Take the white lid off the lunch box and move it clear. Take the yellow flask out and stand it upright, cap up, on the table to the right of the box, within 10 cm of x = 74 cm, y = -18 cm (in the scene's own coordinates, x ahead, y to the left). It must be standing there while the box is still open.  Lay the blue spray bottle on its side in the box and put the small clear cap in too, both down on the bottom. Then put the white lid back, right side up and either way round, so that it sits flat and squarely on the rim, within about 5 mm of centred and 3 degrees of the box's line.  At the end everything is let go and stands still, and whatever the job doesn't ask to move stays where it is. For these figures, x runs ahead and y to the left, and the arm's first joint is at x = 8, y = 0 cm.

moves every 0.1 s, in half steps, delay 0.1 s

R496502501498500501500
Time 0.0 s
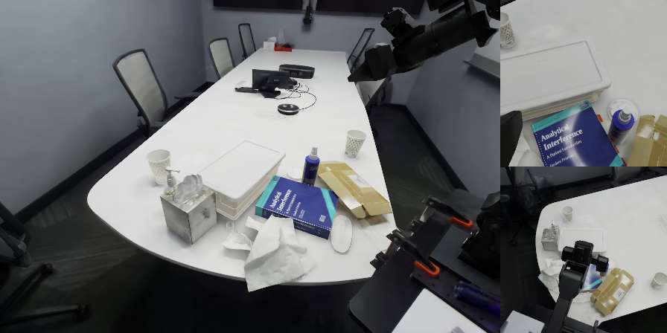C535 R564536395448561560576502565086

R490506507492504502500
R478510516487508504500
R465516522480512509500
R452524528474516511500
R442534534468520510500
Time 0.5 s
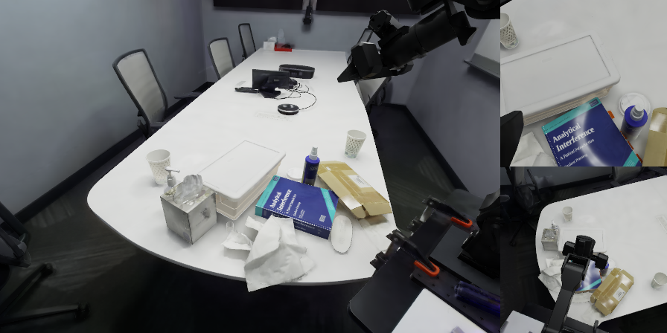C535 R559539399449566556580512559086

R435544538463524510500
R426556539461526510500
R422568538459530511500
R417580535459532509500
R418590533458536507500
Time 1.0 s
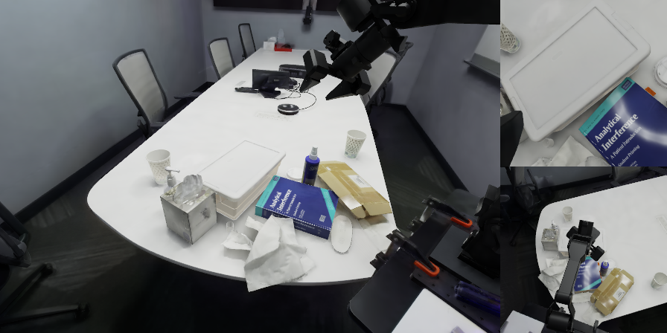C535 R541553408455578543589534531086

R419602528458538505500
R423608521459540505500
R427614513463540502500
R433618507466538498500
R442616502468536498500
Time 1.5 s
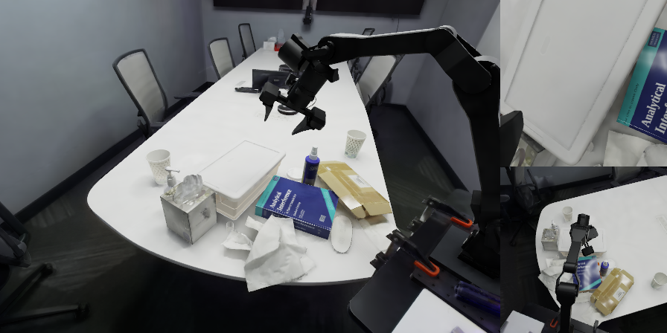C535 R521580413465590528591539486086

R451610499472536498500
R458602495476532497500
R468590491480528496500
R478574490484522497500
R485554492489516497500
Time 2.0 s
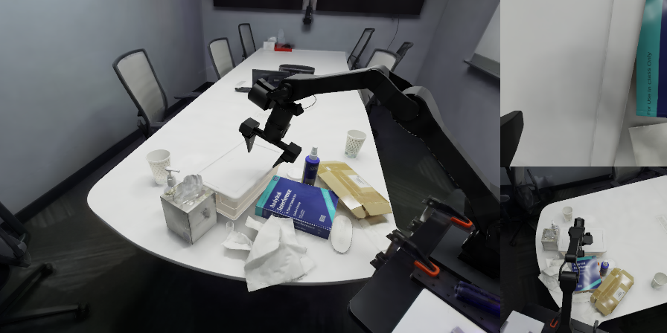C535 R511606412475595517584530454086

R492532496495510497500
R496512499
hold
hold
hold
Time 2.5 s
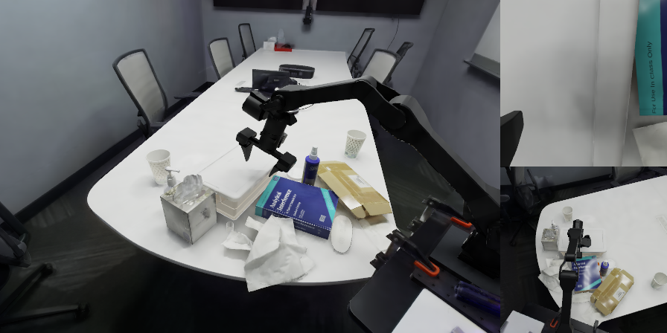C535 R509612411477596515581527448086

hold
R500512500500500500460
R502524499500500500460
R502524499498500501467
R502522499498500501489
R500520500500500500508
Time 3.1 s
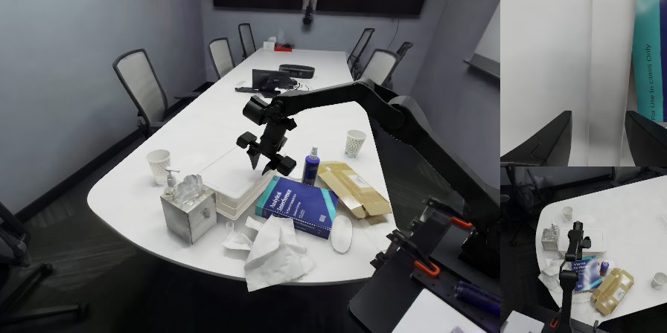C535 R510616411477596514581527448036

R500518500
R500516500
R500516500
R500510500
R500512500
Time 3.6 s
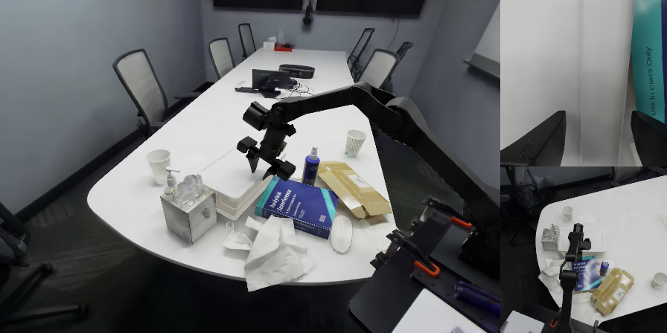C535 R510620411477596514581527448037

R500512500
R500512500
R500506500500500500463
R500504500500500500463
R504506499499500498473
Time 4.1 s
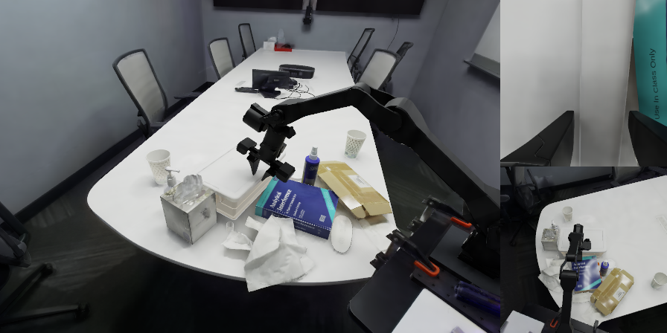C535 R509621411477596515581528448025

R504506499497500499478
R501506497497500499478
R501506497500500500478
R500490500
R500480500501500504490
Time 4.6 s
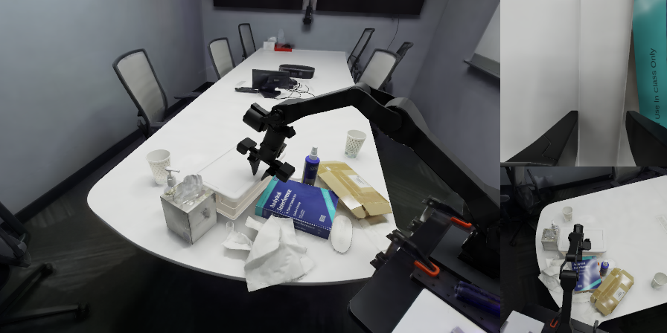C535 R509621411476596515581528448023

R497472503504500505490
R496466501504500507490
R495472504
R496486501
R496492501
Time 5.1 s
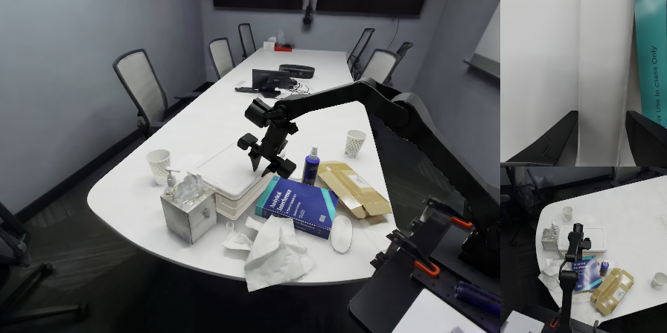C535 R509617411474595517580530448023

R498494501
R497492503
R498494501
R496492501
hold
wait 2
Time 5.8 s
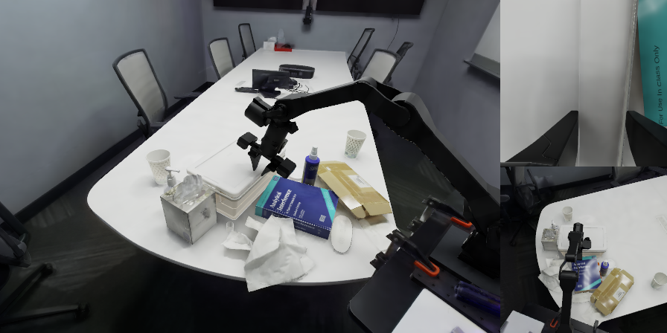C535 R509617411474595517580531449023

hold
R518484511
R568450535500496500490
R622414553501494502490
R651396552502492506490
R645406533504494505490
R601440514503496503490
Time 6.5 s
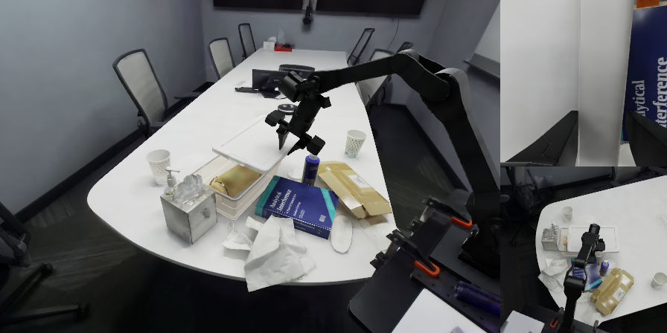C535 R533599420471594516581534451023

R540474502
R506496498
hold
hold
hold
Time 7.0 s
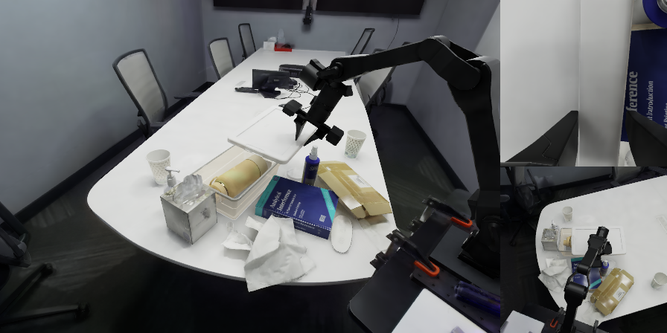C535 R542594421469594517581535453023

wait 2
R514502504
R551504515499500498490
R603506527
R650508529499502496490
R678512518
R694516500499504498490
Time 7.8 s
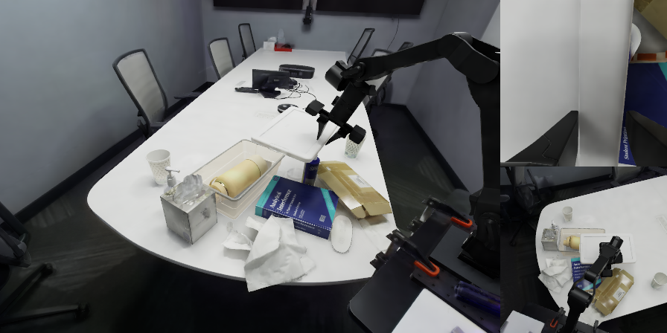C535 R565595426471594516581533452023

R693516480
R678518459503504501490
R653518446
R623518444503504501490
R587514451
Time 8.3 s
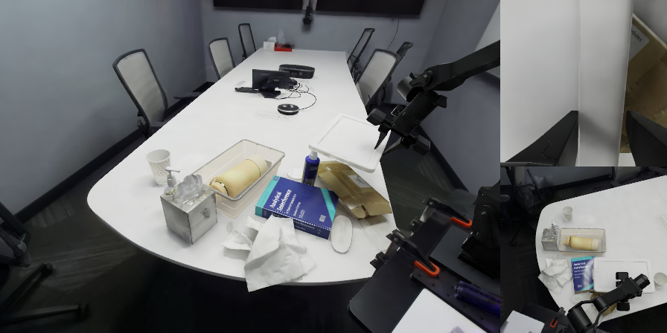C535 R608599418471594518579534449023

R550508465
R519502488
hold
hold
hold
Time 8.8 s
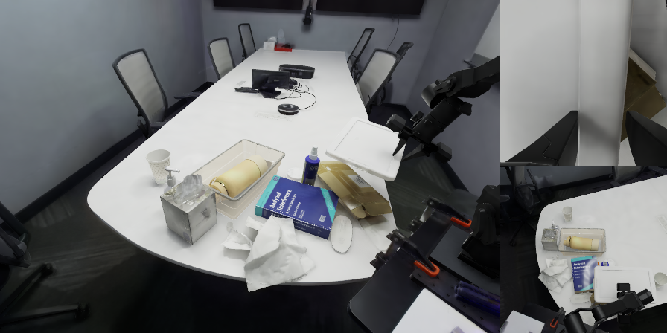C535 R617600412470594519579535449023

hold
R498520501
R499568503497498503490
R496622495491496505490
R494648483487494504490
R495636472489494504490
R496592476492496502490
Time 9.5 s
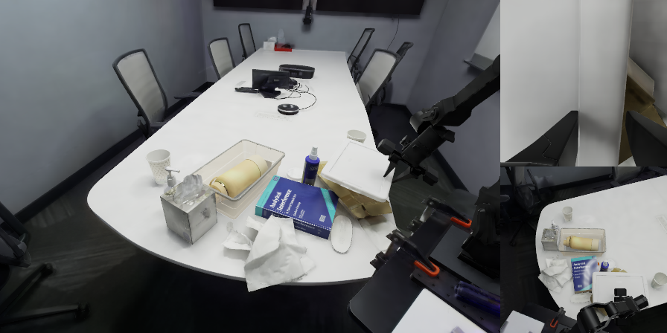C535 R616623410467594512579534449023

R498538488
R499508498
hold
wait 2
R500508500
R500516500
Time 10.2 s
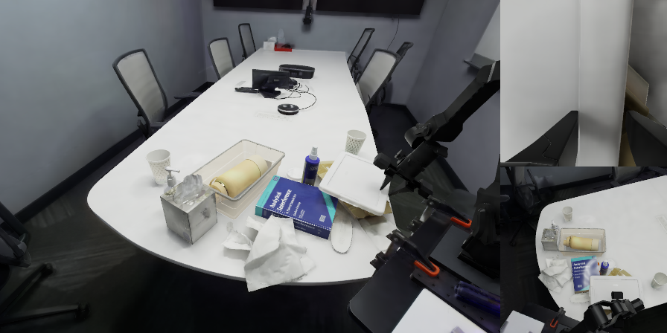C535 R616632408466594509579534449023

R500520500
R500520500
R500516500
R500514500
R500508500500500500514
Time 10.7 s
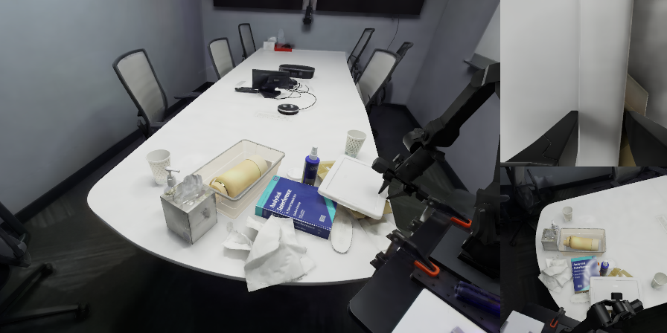C535 R616636408466594510579534449023

R500504500500500500514
R499504498500500500513
hold
R501502496
hold
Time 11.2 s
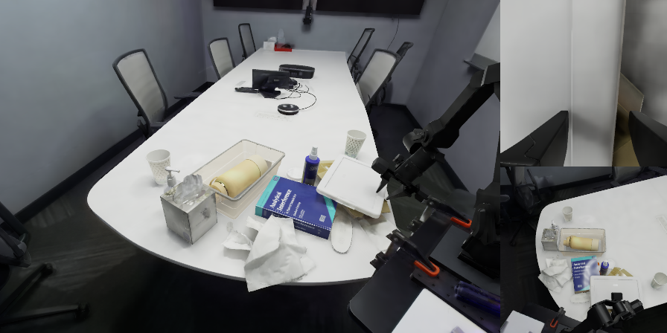C535 R615636409465593511579535449034

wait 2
R499490498
R501478497
R500470500
R501466502
R501472502
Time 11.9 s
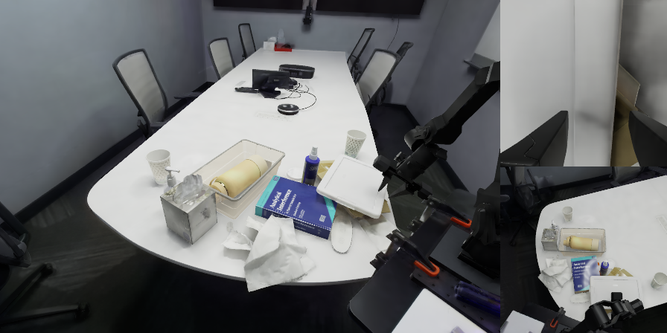C535 R616633407466594509579534449034

R499484503
R499492504
R499496504
R499498504
R499498504
R499498504
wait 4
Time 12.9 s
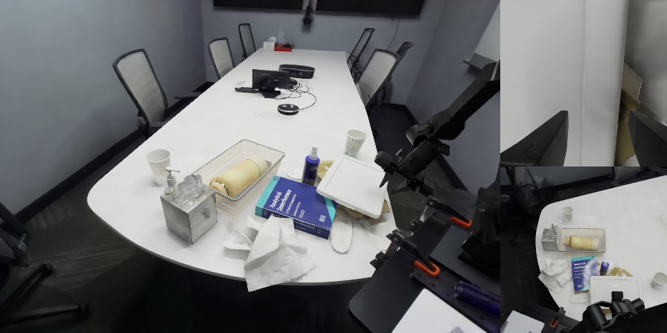C535 R616630408466594510579534449034

R481466533512488498500
R431380598542460495500
R380298629567438493500
R385310594559446494500
R444404535527474498500
R491482505504496499500
